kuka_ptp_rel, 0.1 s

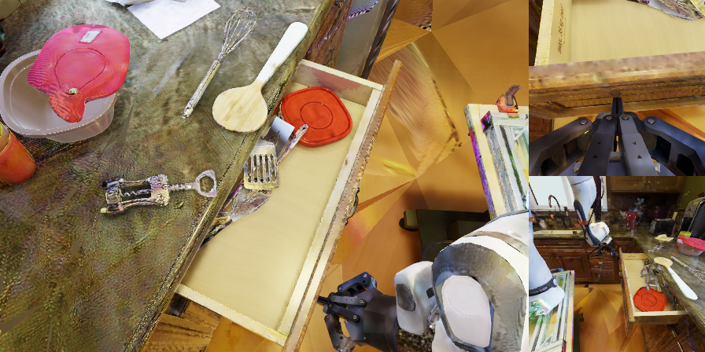R joints 16 18 15 -136 -92 144 137, 497 215 -97, 58 -26 -77, -43 -90 -2, 0. Camera 593 288 514, 3 -45 -89, -100 -7 0

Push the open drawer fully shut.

PTP_REL {A1 -0.16, A2 0.51, A3 -0.39, A4 0.71, A5 -0.78, A6 -0.03, A7 0.15}
GRIP(0.0)
